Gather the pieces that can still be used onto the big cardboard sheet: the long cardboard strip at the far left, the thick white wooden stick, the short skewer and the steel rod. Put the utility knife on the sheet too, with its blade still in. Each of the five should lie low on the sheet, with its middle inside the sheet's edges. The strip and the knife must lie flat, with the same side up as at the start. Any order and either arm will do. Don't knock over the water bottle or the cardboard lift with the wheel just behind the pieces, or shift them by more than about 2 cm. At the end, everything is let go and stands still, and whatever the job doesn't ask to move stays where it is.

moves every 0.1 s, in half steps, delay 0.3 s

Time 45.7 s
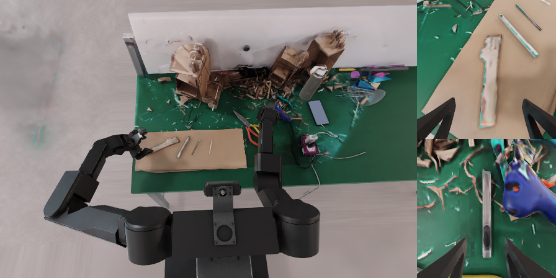C566 R577776404517588545594500465043e571750305 L430761356557575533550500414079e376701273

R510516500
R508514500
R508514498
R508518496
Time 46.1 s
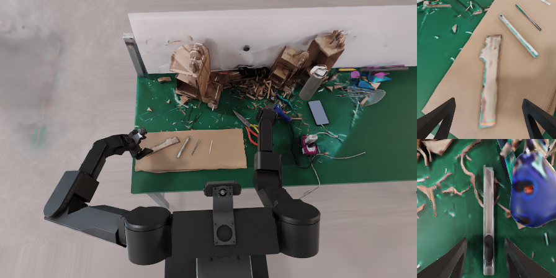C566 R577781404516588544594500465043e571749306 L430761356557575533550500414079e376701273

R508516494498498500460
R506512492496498500460
R506512492496498500473
R506512494496498500490
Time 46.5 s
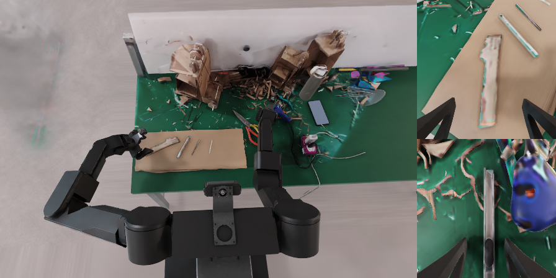C566 R578781405517587546594500465028e571749306 L430761356557575533550500414079e376701273

R506498492496498500490
R504484494496498500490
R498460490
R493438486
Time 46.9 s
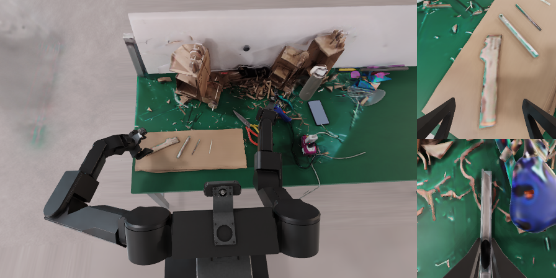C566 R577781405516588544594500465011e571749306 L430761356557575533550500414079e376701273

R492438490506498496490
R486458489506498496490
R490482490
R490498492
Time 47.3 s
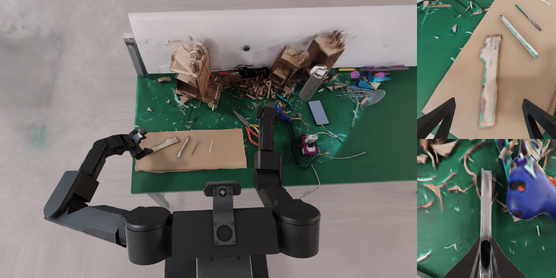C566 R576771403516589543594500465011e571749306 L430761356557575533550500414079e376701273

R494506492
R494508492
R494508490
R496508492
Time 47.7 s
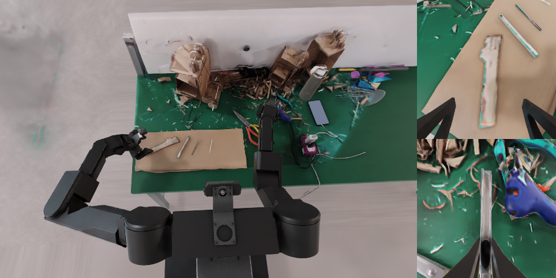C566 R576769403516588544594500465011e570749306 L430761356557575533550500414079e376701273

R498504496
hold
hold
hold
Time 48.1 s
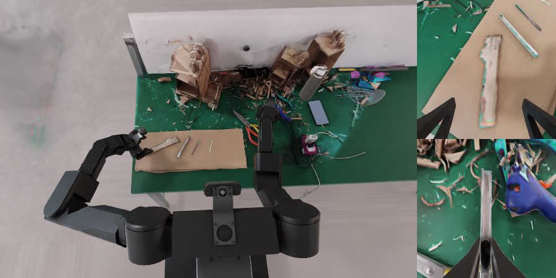C566 R575770401516588544594500466011e570750305 L430761356557575533550500414079e376701273

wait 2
R481498481500498500490
R462496464500494500490
R429494437502480500490
R410492420502466500490
R402490411504456500490
R402490411504450502490
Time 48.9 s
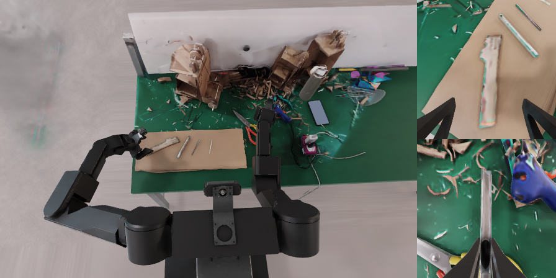C566 R568770395514589544596500471011e569753299 L430761356557575533550500414079e376701273

R410494418504454500490
R420498422504458500490e521516443
R425508430502466502490e520512453
R441512437502472496490
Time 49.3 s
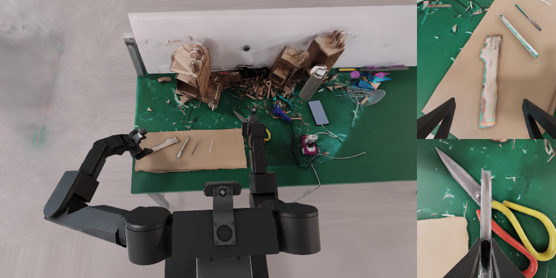C566 R546770375496589546600501507011e567760284 L430761356557575533550500414079e376701273

R466522448502484494490
R470526457502490496490
R478532467
R481534477e509502482
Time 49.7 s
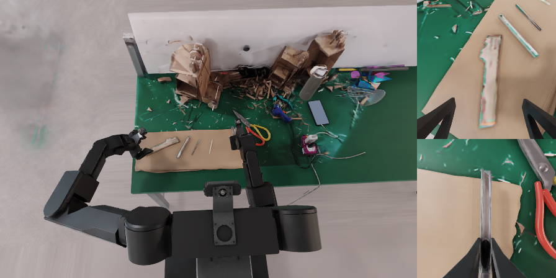C566 R533772364488588545597502523011e568762276 L430761356557575533550500414079e376701273

R487528487e512500493
R498528494
R512524497
R514520497494502498490
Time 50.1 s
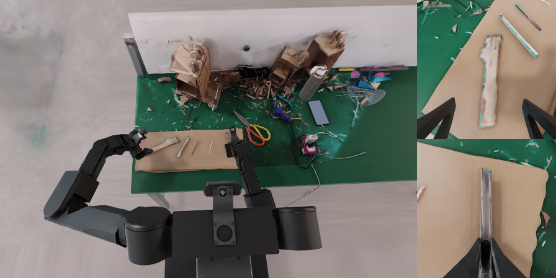C566 R527776359487587547597501526011e568764271 L430761356557575533550500414079e376701273

R514514499
R514512501
R514512501
R514510501
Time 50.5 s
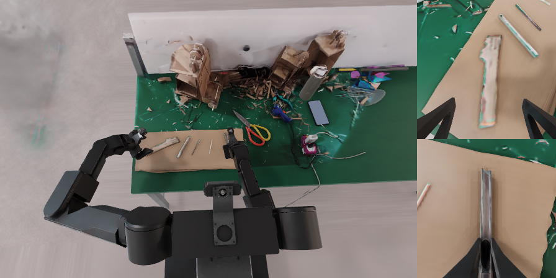C566 R527778359487588546597501526011e568764271 L430761356557575533550500414079e376701273

R514510501
R510506500
R506504500
hold
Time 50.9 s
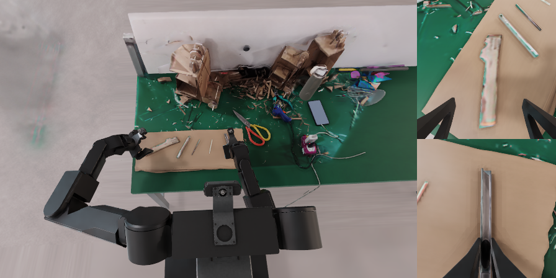C566 R528779359487588546597501526011e568764271 L430761356557575533550500414079e376701273

hold
R502500500500500498514
R502500500502500498514
R502500502502500500512
hold
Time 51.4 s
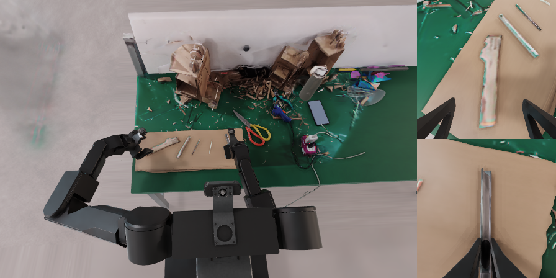C566 R528779359488588545597500525012e569764271 L430761356557575533550500414079e376701273

hold
hold
hold
R500470496504500500513
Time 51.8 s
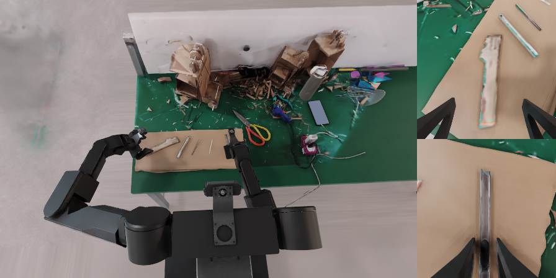C566 R529779359488588546597500525024e569763271 L430761356557575533550500414079e376701273

R502442494508500502513
R502414490534500508540
R505406484553500513540
R508436468538500510531
R505458470522500505512e524500463
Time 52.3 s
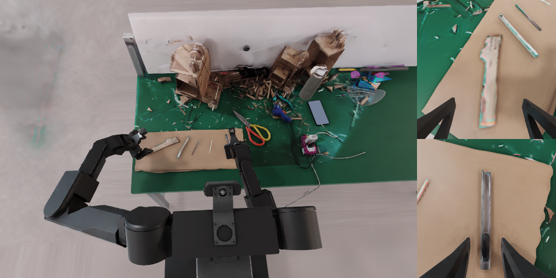C566 R529771359486583554597500525049e570764268 L430761356557575533550500414079e376701273

R498468492514500503500e516498493
R498482494506498500500
R494492498
R494492498
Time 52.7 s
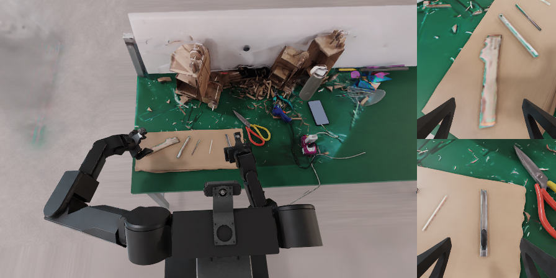C566 R531763354483571568597500524079e573764260 L430761356557575533550500414079e376701273

R494492498
R494492498
R496494498
R496496500
R498498500
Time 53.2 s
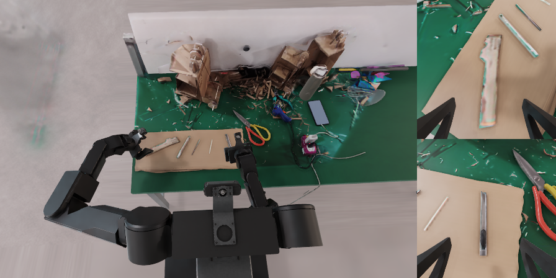C566 R530762354482571568597500525079e574764260 L430761356557575533550500414079e376701273

hold
hold
hold
hold
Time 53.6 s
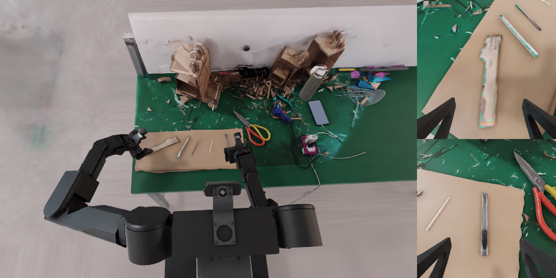C566 R530762354482571569597500525079e574764260 L430761356557575533550500414079e376701273

hold
hold
hold
hold
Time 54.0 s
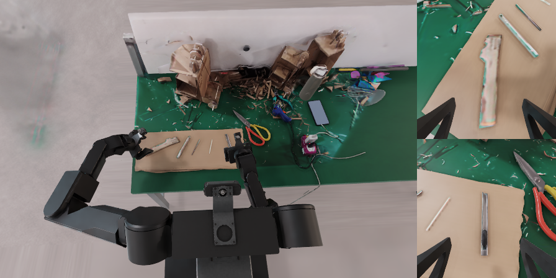C566 R530762354482570569597500525079e574764260 L430761356557575533550500414079e376701273

hold
hold
hold
hold
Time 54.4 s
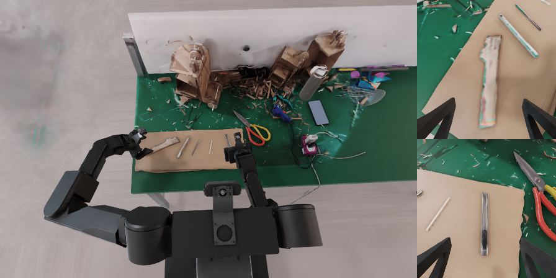C566 R530762354482570569597500525079e574764260 L430761356557575533550500414079e376701273

hold
hold
hold
hold
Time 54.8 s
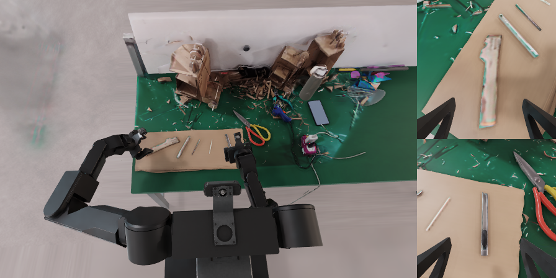C566 R530762354482570569597500525079e574764260 L430761356557575533550500414079e376701273

done
